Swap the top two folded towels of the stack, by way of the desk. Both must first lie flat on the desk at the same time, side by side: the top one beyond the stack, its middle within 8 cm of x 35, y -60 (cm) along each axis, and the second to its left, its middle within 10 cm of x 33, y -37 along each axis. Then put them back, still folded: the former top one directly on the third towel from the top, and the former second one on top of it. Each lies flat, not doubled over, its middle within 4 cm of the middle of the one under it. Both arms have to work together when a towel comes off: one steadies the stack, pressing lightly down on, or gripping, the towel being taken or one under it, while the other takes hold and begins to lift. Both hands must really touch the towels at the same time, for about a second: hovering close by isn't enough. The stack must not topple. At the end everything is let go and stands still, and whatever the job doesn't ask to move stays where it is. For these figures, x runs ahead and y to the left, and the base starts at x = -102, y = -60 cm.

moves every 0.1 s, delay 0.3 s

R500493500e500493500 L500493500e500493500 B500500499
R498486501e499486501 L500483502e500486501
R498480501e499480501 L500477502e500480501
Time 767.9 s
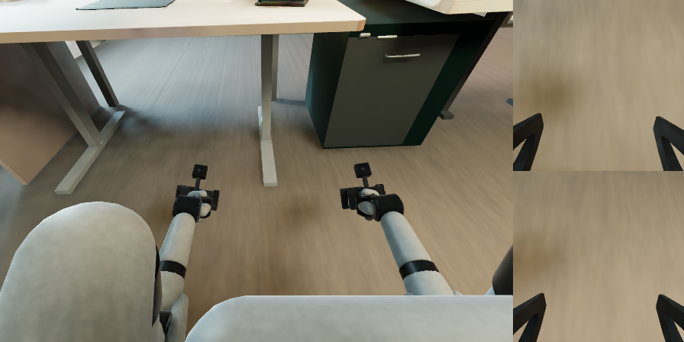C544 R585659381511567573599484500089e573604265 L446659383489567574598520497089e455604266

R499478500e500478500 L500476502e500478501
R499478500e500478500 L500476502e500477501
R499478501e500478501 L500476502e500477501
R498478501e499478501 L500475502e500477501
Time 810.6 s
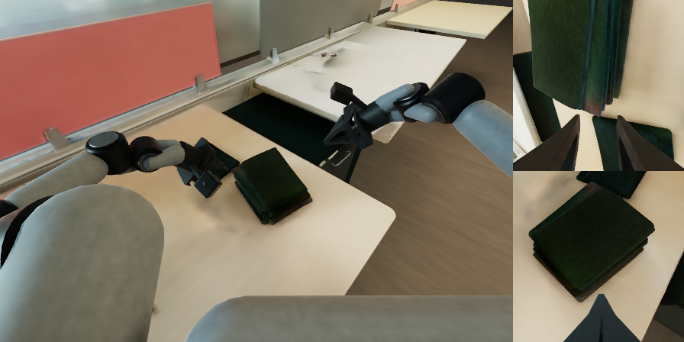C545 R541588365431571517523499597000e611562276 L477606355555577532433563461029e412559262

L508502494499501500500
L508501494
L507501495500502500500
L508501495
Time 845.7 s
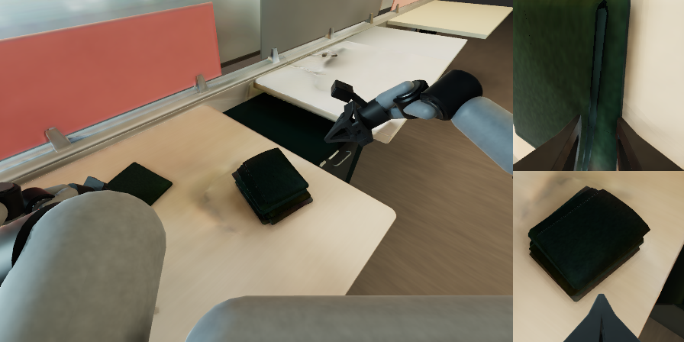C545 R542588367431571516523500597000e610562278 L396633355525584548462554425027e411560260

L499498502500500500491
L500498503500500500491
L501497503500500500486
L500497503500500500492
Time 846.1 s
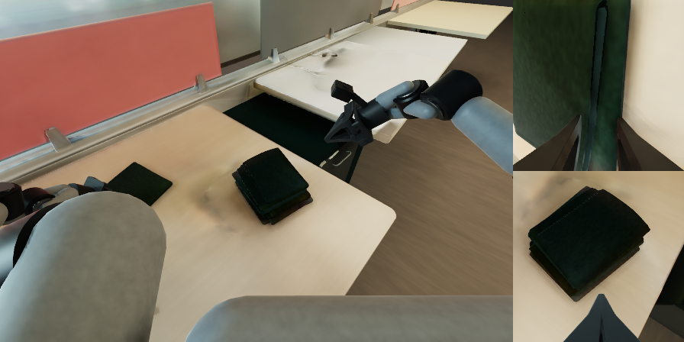C545 R542588367431571516523500597000e610562278 L396633355525584548462554425025e411560260

L500497502500500500486
L500497502500500500488
L499498501500500500489
L499498500500500501489
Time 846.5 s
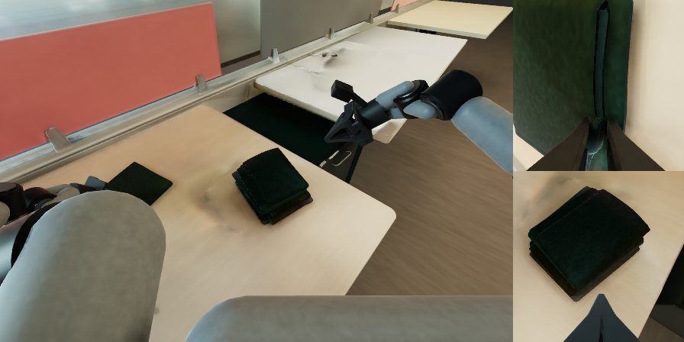C545 R542588367431571516523500597000e610562278 L396633356525584548463554425013e412560260

L500497501500500500489
L499498501
hold
L500493500
L501487500
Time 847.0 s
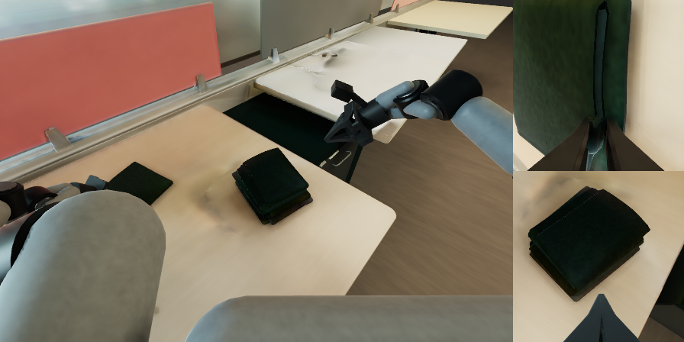C545 R542588367431571516523500597000e610562278 L396633356525584548463554425012e411560261

L502476503
L501469506
L503466509
L503467511
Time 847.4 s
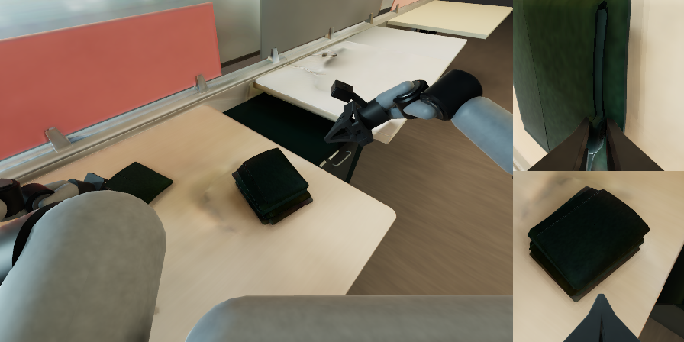C545 R542588367431571516523500597000e610562278 L397629357526584548463555425012e411558260

L505466514
L507467514
L508467515
L507467515
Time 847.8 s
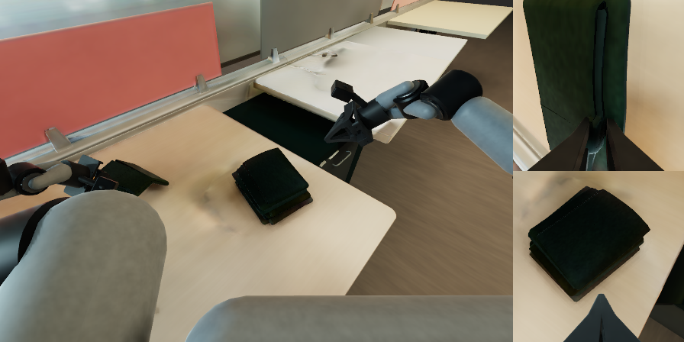C545 R542588367431571516523500597000e610562278 L398617360525584548463554425012e409550260

L504480510
L503492505
L503502500
L502504499
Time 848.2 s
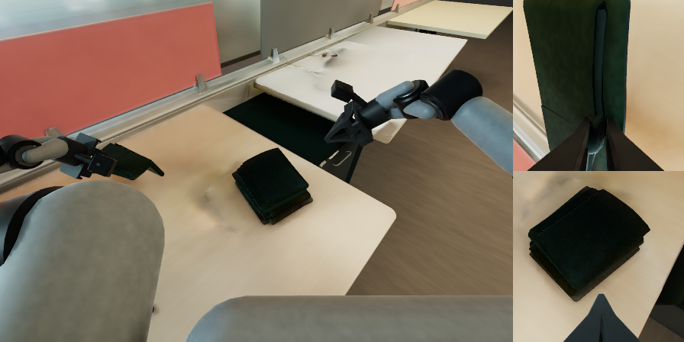C545 R542588367431571516523500597000e610562278 L400604366524584548463554425012e409546261

L502503499
L501503499
L501502500
hold
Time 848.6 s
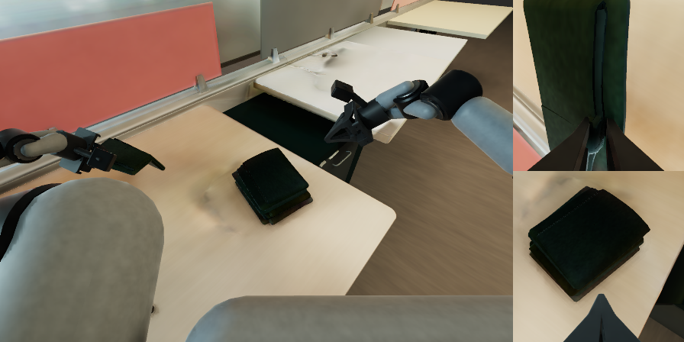C545 R542588367431571516523500597000e610562278 L400603367524584549463555425012e409545262

hold
hold
hold
L516485500500504501490
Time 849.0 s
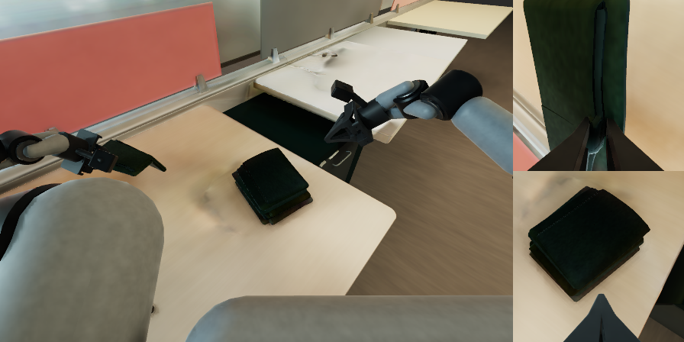C545 R542588367431571516523500597000e610562278 L401604366525584548463554425012e409545262

L533471501500507501490
L541471502501508501490
L534481503501506501490
L535491501500506500490
L537495501500506500490
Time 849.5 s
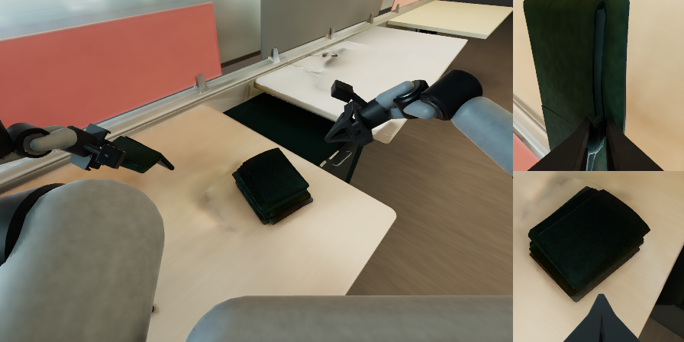C545 R542588367431571516523500597000e610562278 L410599367528584547459554427012e408541261

L538495501500506500490
L536493503500506501490
L537495503500506501490
L540496503501506500490
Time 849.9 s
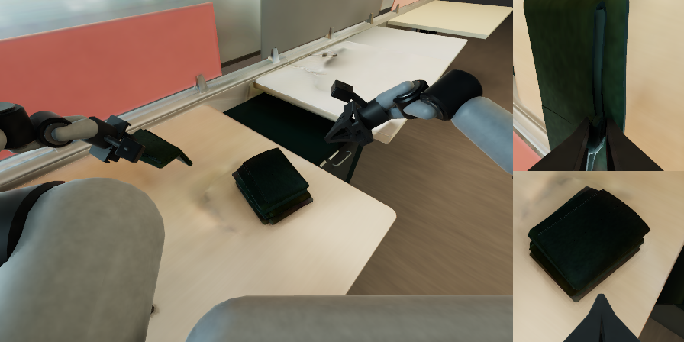C545 R542588367431571516523500597000e610562278 L424596367531584544453554430012e408538260

L540497502501506500490
L538497502501506500490
L539497503501507500490
L539497503501507500490
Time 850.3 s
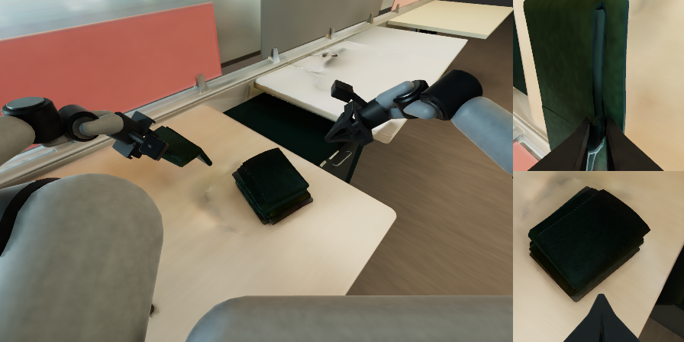C545 R542588367431571516523500597000e610562278 L439594368534584542448554434012e409540262

L540497503501506500490
L540496503501506500490
L540496504501506500490
L540496504501506500490
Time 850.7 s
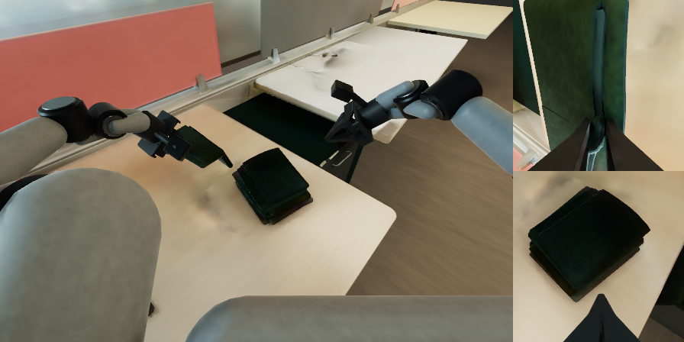C545 R542588367431571516523500597000e610562278 L453595368537584539442554438012e410546265

L540495504501507499490
L540495503502507499490
L539495504502506500490
L539496503501506500490
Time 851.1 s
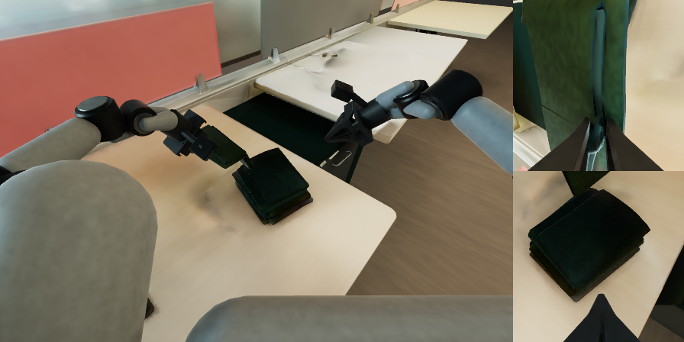C545 R542588367431571516523500597000e610562278 L468595369540585535438553443012e413553269

L540495503501506500490
L539495504501506500490
L538496504501506500490
L538497505501506500490
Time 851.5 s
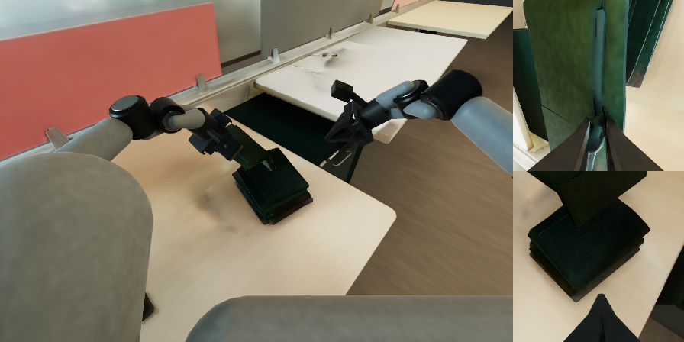C545 R542588367431571516523500597000e610562278 L484595369543584532433554448012e419558275

L537497505501505500490
L538496504501505500490
L538496504501506500490
L517507500501504500490
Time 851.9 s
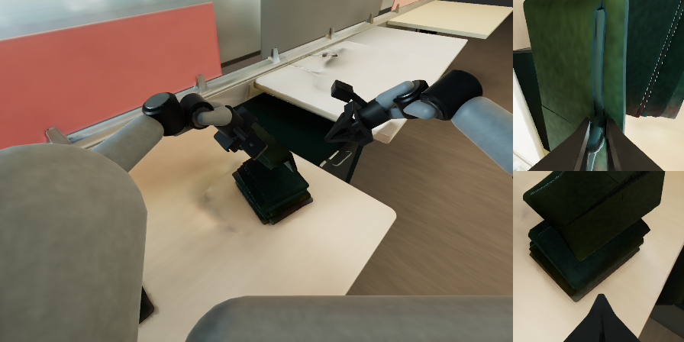C545 R542588367431571516523500597000e610562278 L499595370546584528429554454012e425563282

L496518495
L479524490
L475524486
L475519487
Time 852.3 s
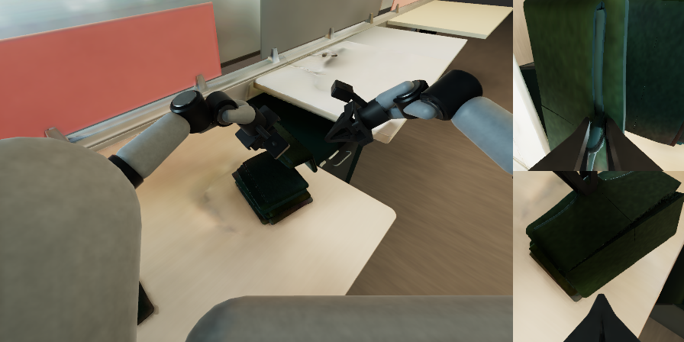C545 R542588367431571516523500597000e610562278 L510596370548584526427554458012e431565287

L475517488
L478519489
L482519491
L488511495
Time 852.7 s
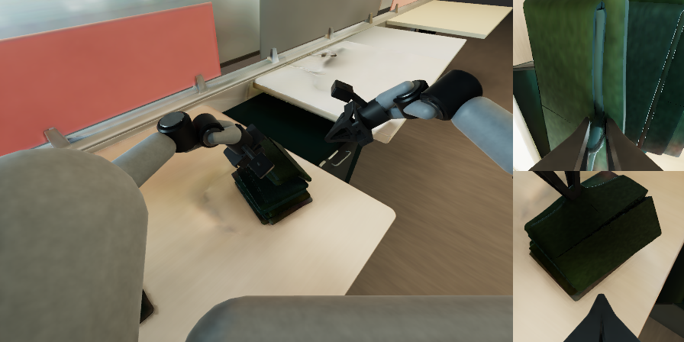C545 R542588367431571516523500597000e610562278 L501606365547584526427554458012e426567280

L492508497
L493507498
L493508498
L494506498
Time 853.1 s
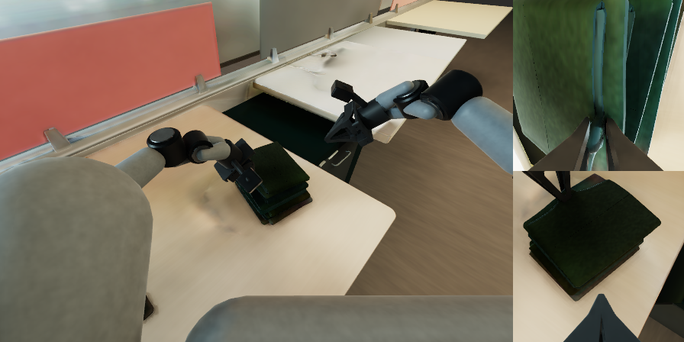C545 R542588367431571516523500597000e610562278 L496613362547585525427553457012e423567276

L496504500
L496504501
L496506501
L496504501
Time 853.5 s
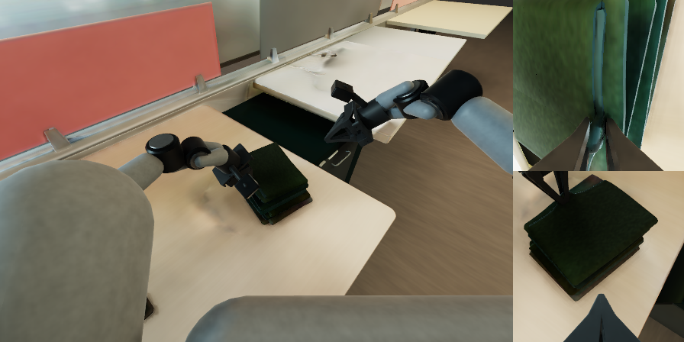C545 R542588367431571516523500597000e610562278 L495616360547584526427554458012e422568274

L497500501501500500514
L497497501
L499496502501500500518
L499494503501500500508
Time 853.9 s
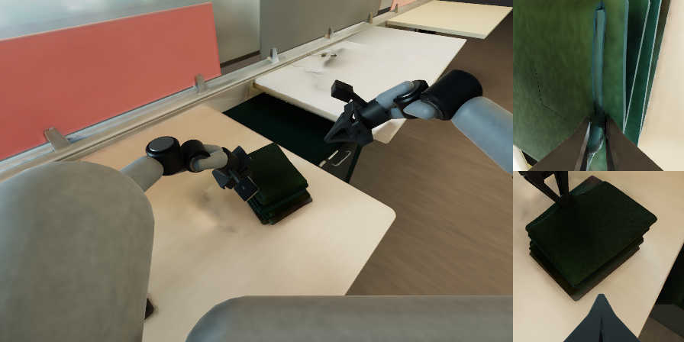C545 R542588367431571516523500597000e610562278 L494618360547584526427554458012e422568274

L499494502
L498496502
L499496502
L498496502
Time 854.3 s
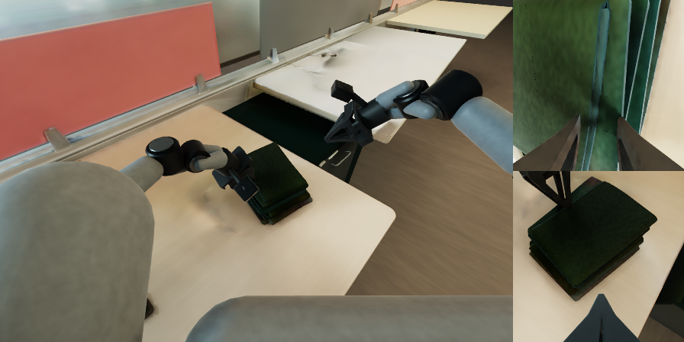C545 R542588367431571516523500597000e610562278 L494618360547584526427554458029e422568274

L499496502
L498496502
L499497501
L500498501
L500498500
hold
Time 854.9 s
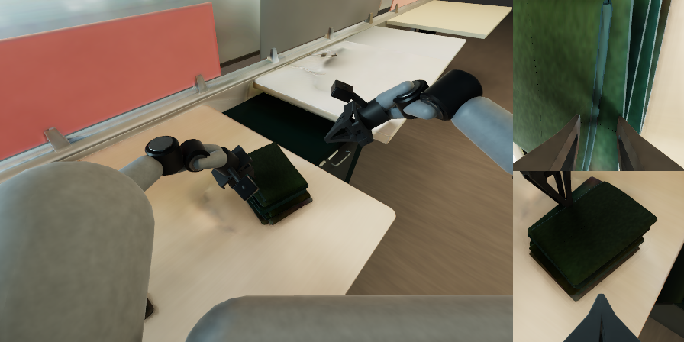C545 R542588367431571516523500597000e610562278 L494618361547584526427554458029e422568274

hold
L495493497
L491487494
L487484493
L486486492
L485481497501500499500
L484476503502499497500
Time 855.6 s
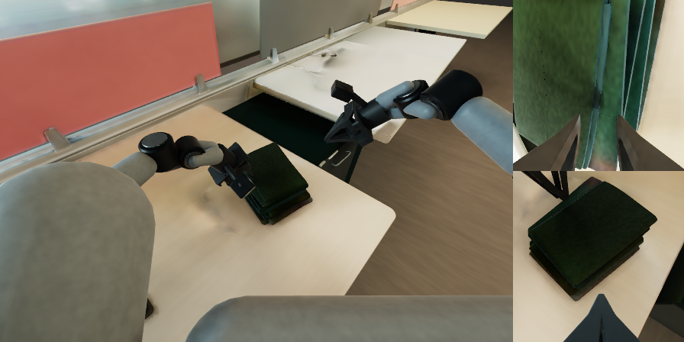C545 R542588367431571516523500597000e610562278 L492614360547584527427554459029e420565273

L483473505502500496500
L484472505502500495500
L483473505502500495500
L480474506502499496500
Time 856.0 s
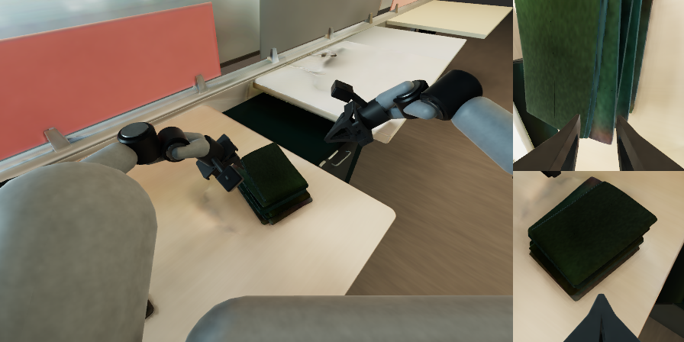C545 R542588367431571516523500597000e610562278 L486605359550582528428557460029e416559270

L487485504
L494495502
L499502500
L500502500
